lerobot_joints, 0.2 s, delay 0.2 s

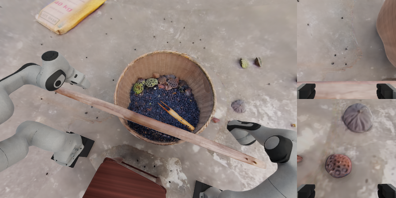R joints -21 54 8 -117 19 193 -1, 577 -678 131, 36 -7 -93, 15 -98 13, 78. L joints -1 -38 0 -158 1 121 44, 337 517 513, 2 1 -100, -1 -100 -1, 78. Camera 67 -46 1310, 38 13 -92, 33 -94 0
{"right_j1.pos": -20.6, "right_j2.pos": 54.0, "right_j3.pos": 8.3, "right_j4.pos": -117.4, "right_j5.pos": 18.7, "right_j6.pos": 193.3, "right_j7.pos": -1.2, "right_grip.pos": 100, "left_j1.pos": -0.5, "left_j2.pos": -37.8, "left_j3.pos": -0.2, "left_j4.pos": -157.6, "left_j5.pos": 0.9, "left_j6.pos": 120.8, "left_j7.pos": 44.2, "left_grip.pos": 100}

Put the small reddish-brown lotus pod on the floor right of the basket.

{"right_j1.pos": -19.8, "right_j2.pos": 42.8, "right_j3.pos": 7.3, "right_j4.pos": -126.7, "right_j5.pos": 20.4, "right_j6.pos": 188.5, "right_j7.pos": 0.0, "right_grip.pos": 100, "left_j1.pos": -0.5, "left_j2.pos": -37.8, "left_j3.pos": -0.2, "left_j4.pos": -157.6, "left_j5.pos": 0.9, "left_j6.pos": 120.8, "left_j7.pos": 44.2, "left_grip.pos": 100}
